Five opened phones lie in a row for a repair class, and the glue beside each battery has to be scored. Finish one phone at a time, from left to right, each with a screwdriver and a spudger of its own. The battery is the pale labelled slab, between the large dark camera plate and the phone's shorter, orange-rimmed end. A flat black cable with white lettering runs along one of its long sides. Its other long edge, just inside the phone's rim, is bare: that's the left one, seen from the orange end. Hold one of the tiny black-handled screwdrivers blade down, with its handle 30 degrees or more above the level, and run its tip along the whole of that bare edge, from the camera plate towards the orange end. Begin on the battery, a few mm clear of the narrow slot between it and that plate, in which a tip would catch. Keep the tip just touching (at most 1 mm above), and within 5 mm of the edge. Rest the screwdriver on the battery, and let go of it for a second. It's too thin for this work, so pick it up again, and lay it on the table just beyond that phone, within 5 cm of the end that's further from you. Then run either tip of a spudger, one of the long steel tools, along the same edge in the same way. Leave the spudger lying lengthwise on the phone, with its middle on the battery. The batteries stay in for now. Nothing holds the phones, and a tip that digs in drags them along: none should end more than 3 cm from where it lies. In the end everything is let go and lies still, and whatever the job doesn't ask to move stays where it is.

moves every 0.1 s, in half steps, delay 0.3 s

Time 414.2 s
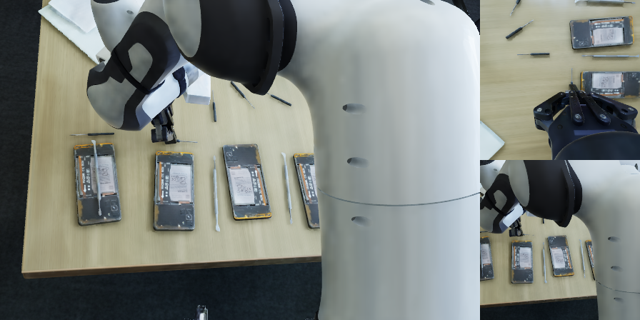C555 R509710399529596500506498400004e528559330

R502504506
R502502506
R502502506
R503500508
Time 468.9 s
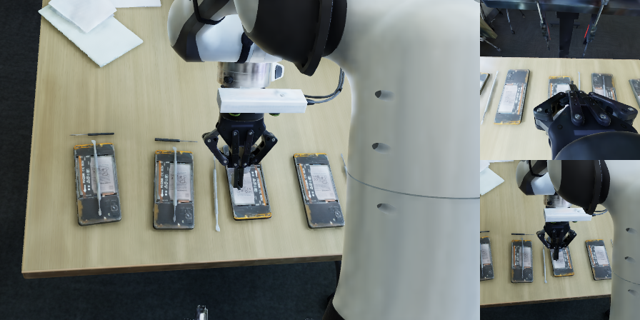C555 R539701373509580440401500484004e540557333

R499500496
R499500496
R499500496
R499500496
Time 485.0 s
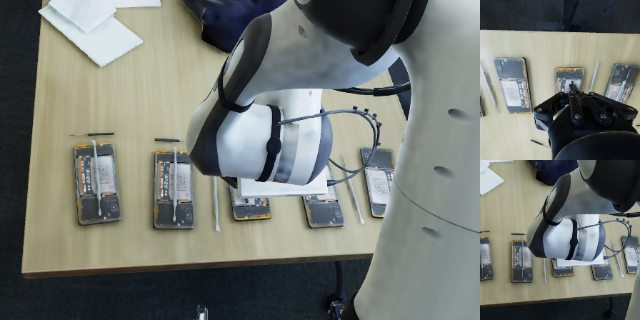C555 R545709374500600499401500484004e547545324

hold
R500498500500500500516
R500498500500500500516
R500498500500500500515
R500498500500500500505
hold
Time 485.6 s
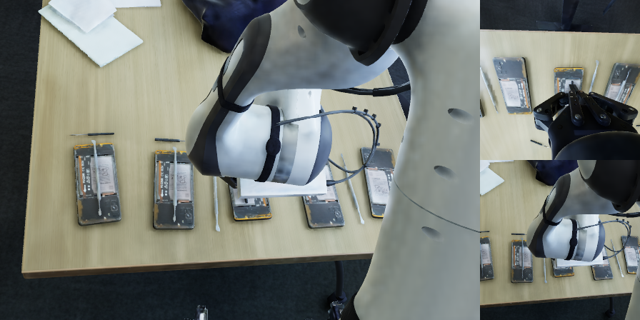C555 R545709374500600500401500484010e547545325

hold
R500500500
hold
R500502500
hold
R500504500
R500506500
R500506500
R500508500
R500508500
R500510500
R500510500
R499510503
R499510503
R499510503
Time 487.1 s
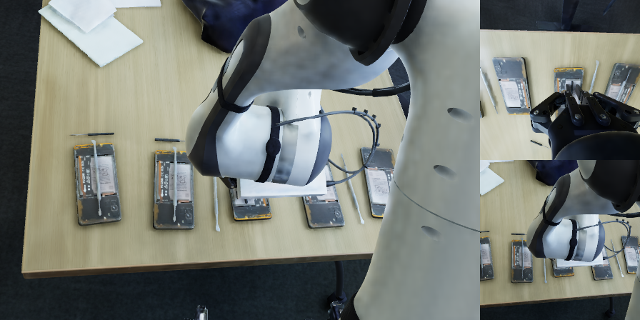C555 R545709374500600499401500484020e547545325

R500510500
R500512500
R500512500
R500500500
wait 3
R500500500500500500480
R500500500500500500480
R500500500500500500483
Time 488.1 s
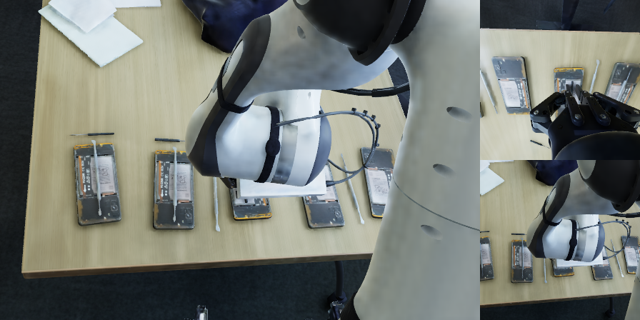C555 R545710375500600500401500484020e547545325

R500500500500500500494
hold
hold
hold
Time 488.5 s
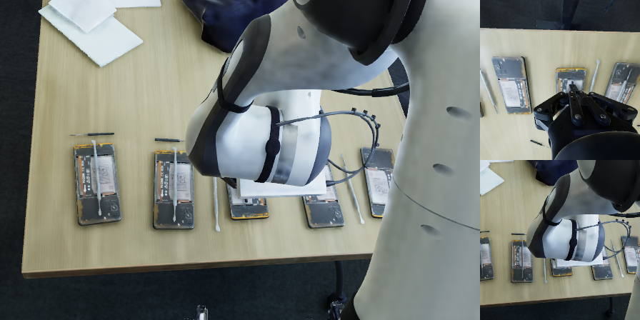C555 R545710375500600500401500484004e547545325

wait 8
R497486507
R496470515
R490460536500526500496
R483450554497552499496
R479452559497580499496
R477456559497594499496
R479468555496602498496
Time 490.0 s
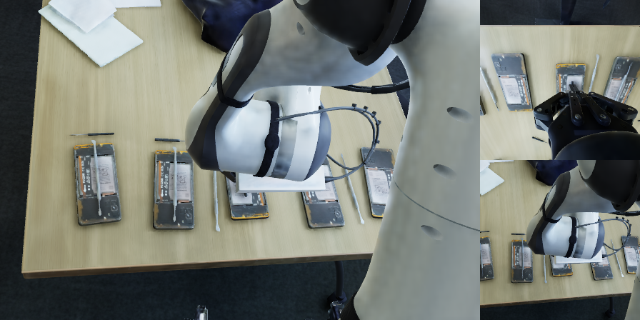C555 R544708378499600501401499490004e546545325

R481476551494606499496
R483486554494608499496
R486496558494608499496
R487504559496608498496
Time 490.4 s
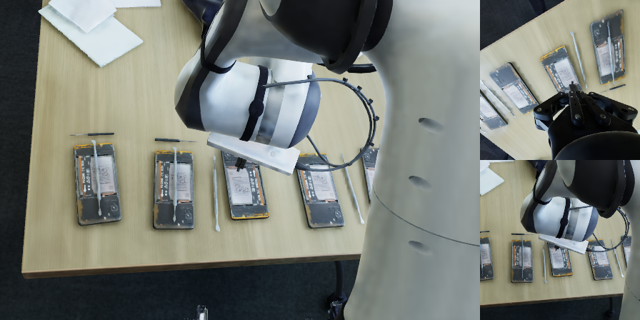C555 R541703388499600502406498535004e540545323

R488510558496608498496
R486520565496604498496
R483528572494598499496
R484538563496568498496
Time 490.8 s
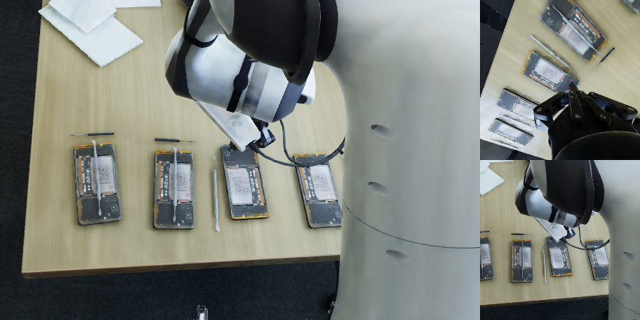C555 R539702396499600502438498579004e534548324

R489544553495540496496
R495536532495520496496
R499522517496512498496
R501506509496508498496
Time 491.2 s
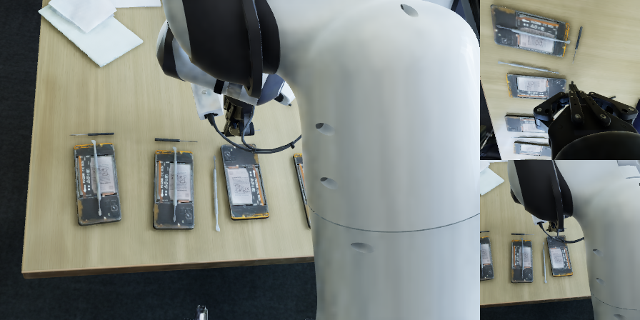C555 R536706405499600502477498597004e528555327

R501496504497506499496
R499492503497506499496
R499492503497506499496
R499492503497506499496
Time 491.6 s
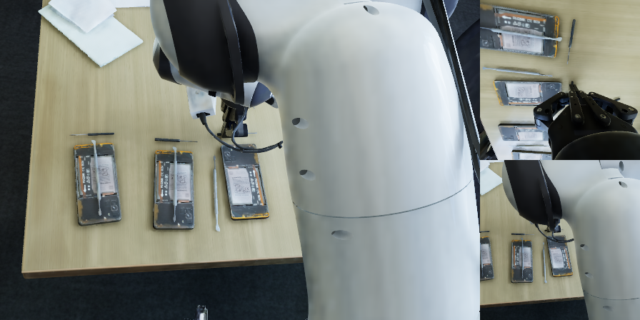C555 R536711407500600501481499598004e526560330

R501494502497506499496
R500496500496506498496
R500496500496504498496
hold
R500498500
hold
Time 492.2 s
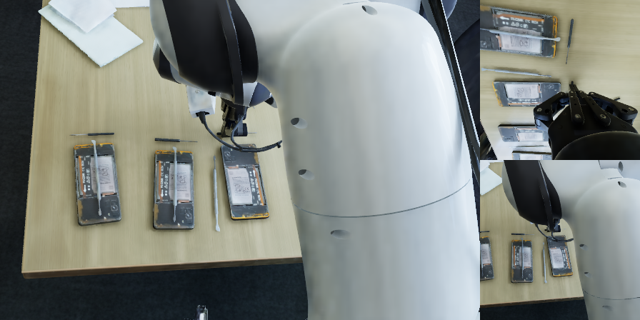C555 R536711408499600501482499598004e526560330

R502498499
hold
hold
hold
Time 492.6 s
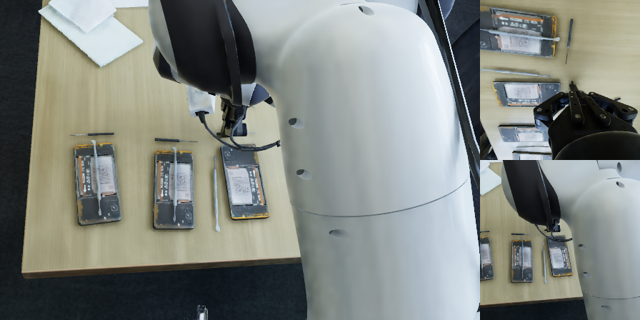C555 R536711408500600501483499599004e526561330

hold
hold
R500498500500500500514
R500498500500500500512
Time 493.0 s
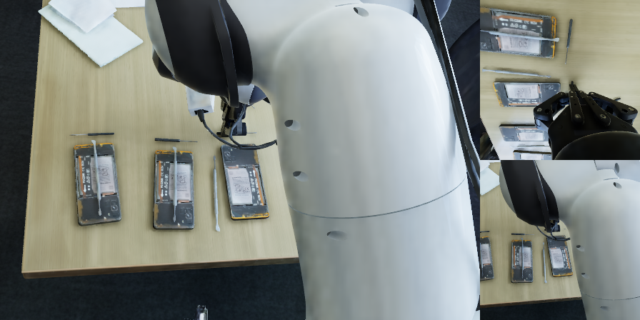C555 R535711408500600500483500599004e525561330

R500500500500500500511
hold
hold
hold
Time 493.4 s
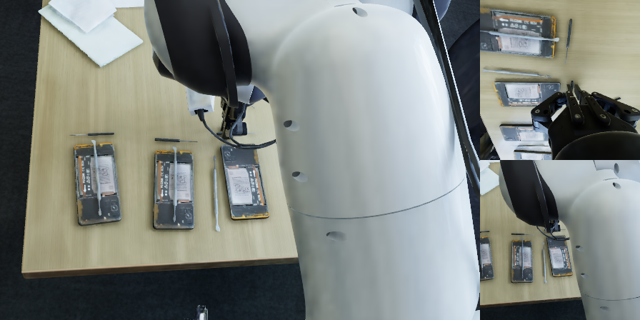C555 R536711408500600500484500599016e525561330

hold
R499484496
R499468491
R495448467500478500500
R492428441498456501500
R488430421499428503500
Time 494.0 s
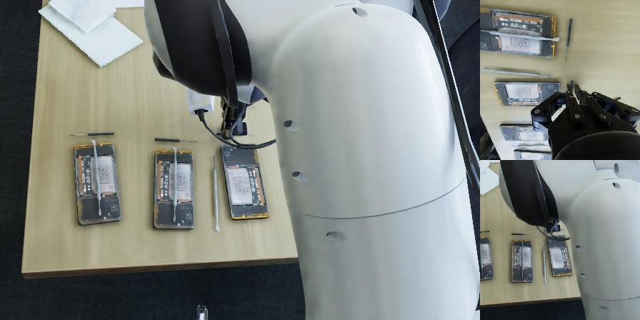C555 R536711408500600500483500599016e525560330

R490436413498412504500
R491450410501402504500
R490460413503398505500
R491470415504396507500
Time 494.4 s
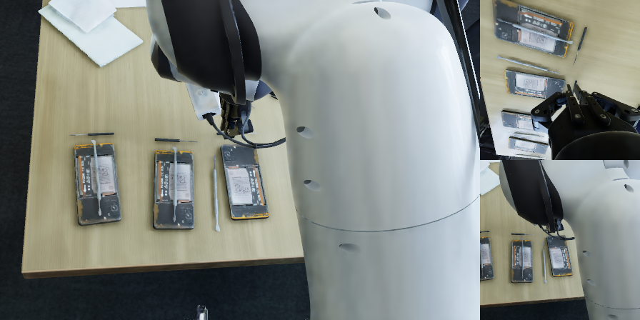C555 R535705403502600498462502592016e526555326

R492476416504396507500
R493480421504394507500
R492482423504394507500
R489492418504400507500
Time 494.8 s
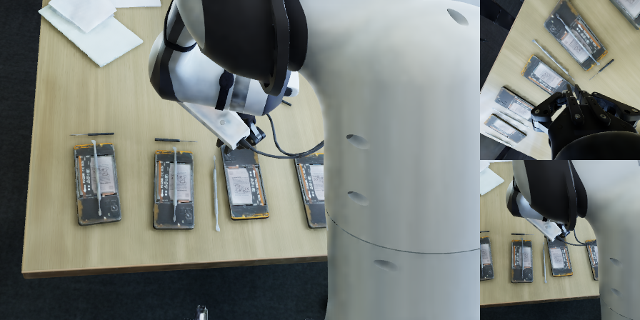C555 R534702392502600497422503562016e530547322

R487500412506404506500
R489510426506434506500
R493518442508460504500
R495510467508480504500
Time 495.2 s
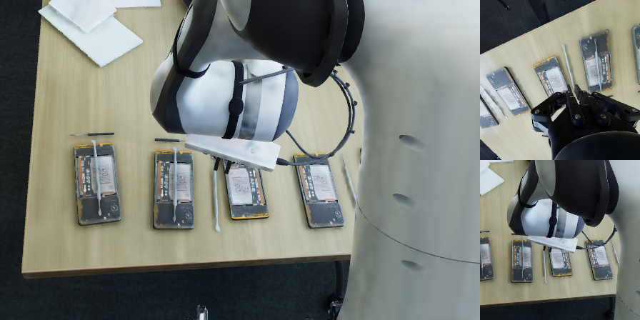C555 R533703381501600496401502516016e535543320

R497502485507488503500
R498500497507492503500
R498498501507494503500
R498500501507494503500
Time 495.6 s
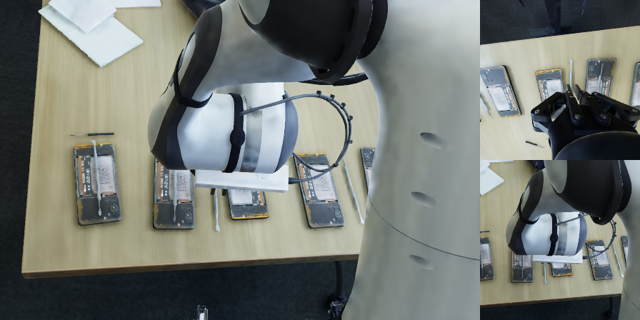C555 R532706372501600497400501496016e537543321

R498500501507494503500
R498502501507494503500
R499502503507494503500
R499502503507494503500
R499502503507494503500
R498502504507494503500
R497500502507494503500
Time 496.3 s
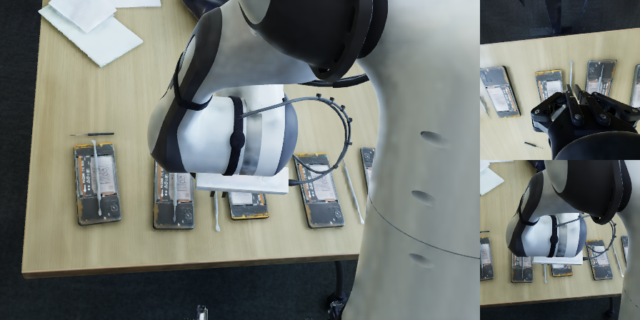C555 R532707372501600497400501495016e537543321

R497500502507494503500
R498500501504496502500
hold
hold
hold
